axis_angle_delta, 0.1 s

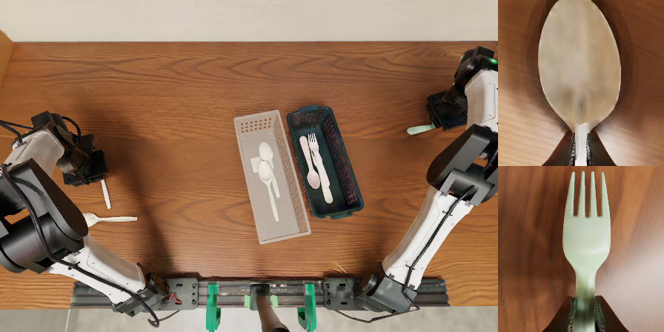R 448 -504 35, 0 -19 -98, -97 -23 5, 14. L 297 437 13, 1 2 -100, 33 -94 -1, 9. Camera 64 32 786, 33 0 -95, 0 -100 0

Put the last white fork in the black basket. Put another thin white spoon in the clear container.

right position: 0.1 1.2 2.3; rotation: 0.00 -0.53 0.85 4.4; gripper: 0.0
left position: -1.0 -0.9 2.0; rotation: -0.64 0.77 0.00 2.5; gripper: 0.0
